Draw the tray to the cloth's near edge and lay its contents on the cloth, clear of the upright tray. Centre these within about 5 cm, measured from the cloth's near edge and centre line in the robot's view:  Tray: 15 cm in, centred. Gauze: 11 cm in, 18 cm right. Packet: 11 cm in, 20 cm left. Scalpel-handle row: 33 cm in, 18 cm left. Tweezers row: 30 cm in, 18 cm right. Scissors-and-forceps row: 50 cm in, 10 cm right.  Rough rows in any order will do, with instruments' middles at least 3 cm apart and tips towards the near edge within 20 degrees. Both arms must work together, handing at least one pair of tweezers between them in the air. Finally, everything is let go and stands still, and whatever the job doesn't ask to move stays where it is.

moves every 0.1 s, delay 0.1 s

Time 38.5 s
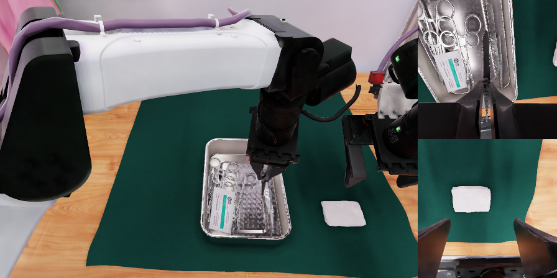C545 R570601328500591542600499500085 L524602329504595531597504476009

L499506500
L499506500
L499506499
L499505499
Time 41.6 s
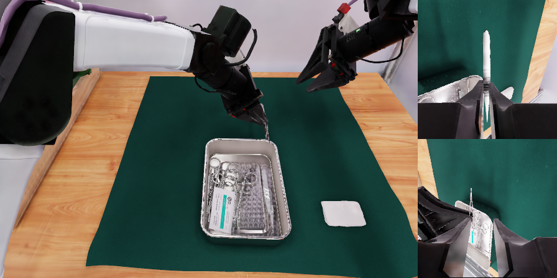C545 R550588385439569539575566503031 L529603368559575531579439499009

R479511497497499506500 L510498501499502493492
R481512495497499505500 L508498501499501495492
R483516493496499505500 L507499501499501495492
R486516493495499504500 L506500500499501496492
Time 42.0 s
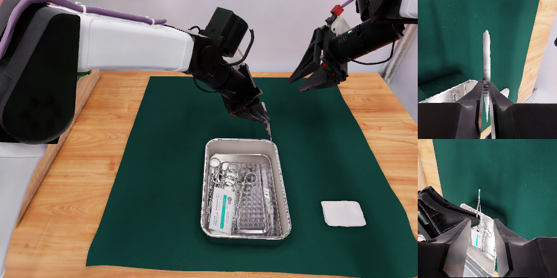C545 R546589386437567539574568503031 L530603369561573530577436499009

R487514494496499504500 L506500501500501497492
R486515493496499504500 L503502501
R486517492495499503500 L501503500
R487518491495499503500
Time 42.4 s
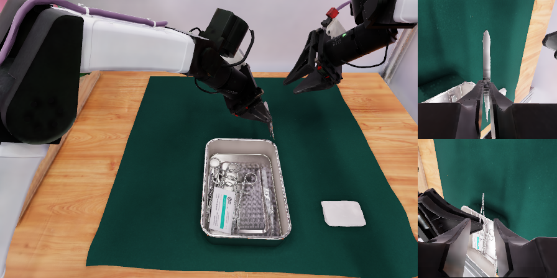C545 R544590387436566539573568503031 L532603369564571530575433499009

R488516492495499503500
R492515492496500503500
R494514492495500502500
R495513492495500502500
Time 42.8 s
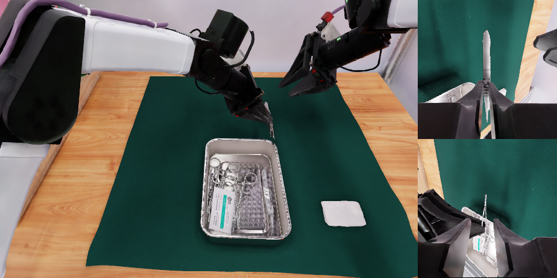C545 R542592387436566539572569503031 L532603370564571530574433499009

R495510492496499502500
R495510492496499502500
R495510492496499502500
R496509492496499502500
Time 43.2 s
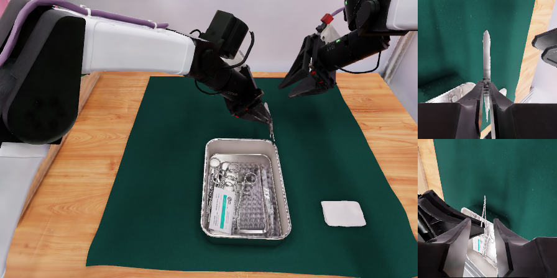C545 R542593386436566539572569502031 L532604369564571529575433499009

R496506494497499502500
R497503497
R498501499
hold
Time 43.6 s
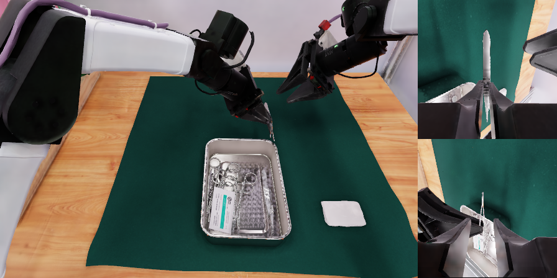C545 R541595385435566537571570501031 L532604369564571529575433499009

hold
hold
hold
R495506500
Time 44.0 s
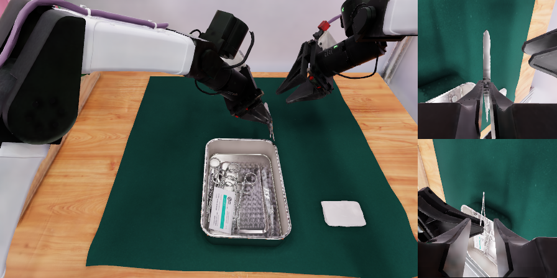C545 R540595385434566536571571501031 L532604369564571529575433499009

R489512501
R489512500
R488513502
R491512504
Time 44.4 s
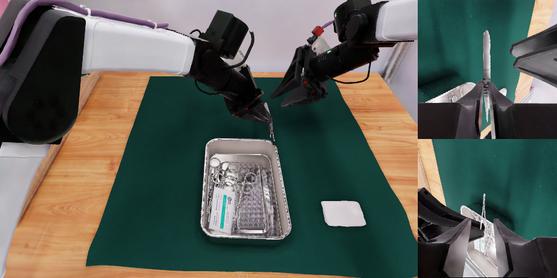C545 R538598384433565535570571501031 L532604369564571529575433499009

R494510505
R494510504
R495509504501502498500
R496509505501502497500
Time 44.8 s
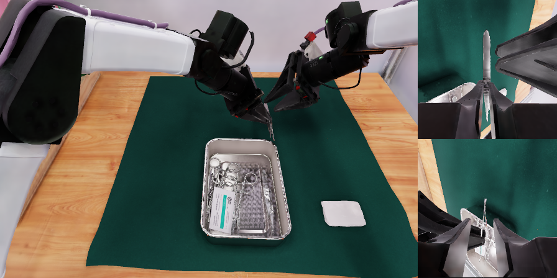C545 R534600384432565535569572502031 L532604369564571530575433499009

R497509505501502497500
R500508504500503497500
R500509504500503497500
R500509504500503497500
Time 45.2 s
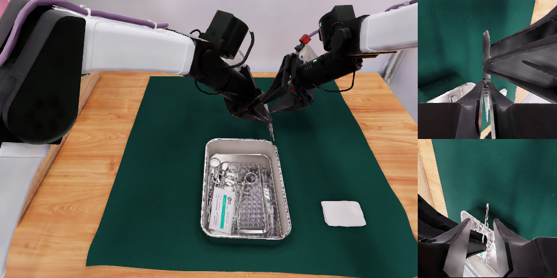C545 R531602384432564534569572502031 L532604369564571530575433499009

R501508504501503497500
R502507503501502496500
R503505504501502496500
R504503505501502496469
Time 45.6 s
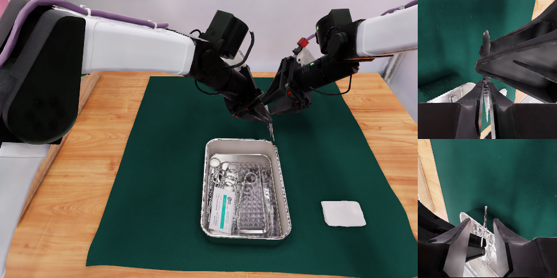C545 R530604384432564534569572501031 L532604369564571530575433499009

R504502505501502497469
R505502505501502497480
R503499504
R503499504
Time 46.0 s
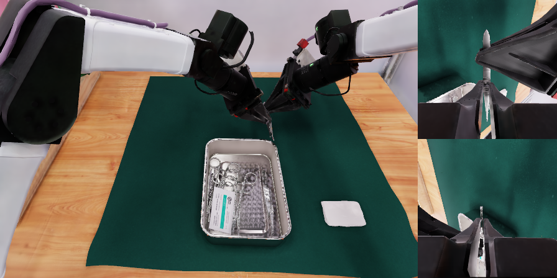C545 R531605384433565535570572500005 L531604370564571530575434499009

R503499504
R503499504
R503499504
R502498503
R502498503
R502498503
R502498503
R502499503
R501499502
R500499502
hold
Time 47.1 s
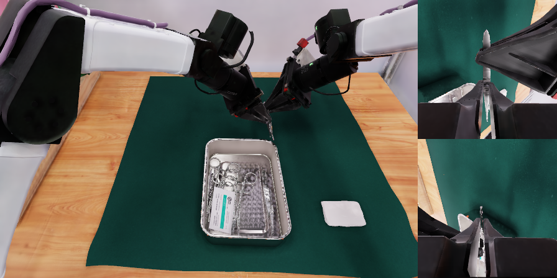C545 R531605384434566535571571500005 L532603370564571530575434499009

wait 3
L500499499499500500518
L500499499499500500518
L500499499499500500516
R497499497 L501498501
R497499495499498502497 L502497503
